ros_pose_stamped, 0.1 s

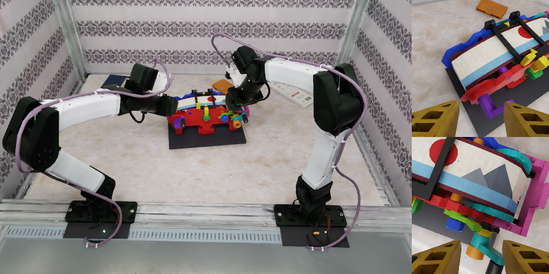R 334 -100 150, 43 23 -87, 47 -88 0, 34. L 300 129 173, 70 -36 -61, -41 -91 7, 36. Camera -534 -14 820, 73 2 -69, 2 -100 0
right_pose: {position: {x: 0.3341, y: -0.1004, z: 0.1502}, orientation: {x: -0.939, y: -0.233, z: -0.245, w: 0.063}}
right_gripper: {position: 0.0343}
left_pose: {position: {x: 0.2998, y: 0.1294, z: 0.1735}, orientation: {x: 0.881, y: -0.171, z: 0.424, w: 0.124}}
left_gripper: {position: 0.0360}

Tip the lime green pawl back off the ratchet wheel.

right_pose: {position: {x: 0.3440, y: -0.0966, z: 0.1403}, orientation: {x: -0.935, y: -0.233, z: -0.259, w: 0.066}}
right_gripper: {position: 0.0338}
left_pose: {position: {x: 0.2999, y: 0.1296, z: 0.1735}, orientation: {x: 0.881, y: -0.171, z: 0.424, w: 0.124}}
left_gripper: {position: 0.0361}
